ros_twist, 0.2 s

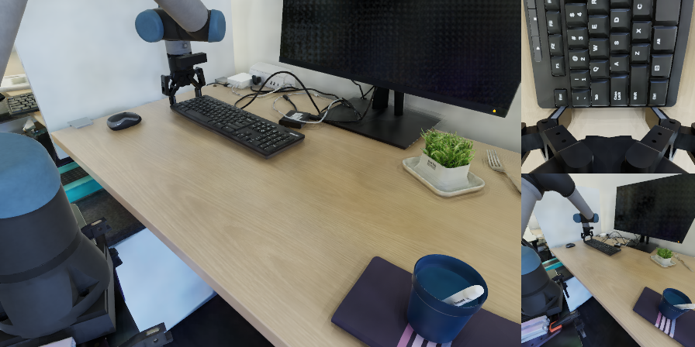R 327 656 12, 0 -2 -100, -93 -36 1, 85. Camera 163 -413 407, 31 78 -54, 93 -38 -2

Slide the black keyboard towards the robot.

twist: {linear: {x: 0.016, y: -0.038, z: 0.004}, angular: {x: -0.07, y: -0.01, z: 0.03}}
gripper: {position: 0.085}
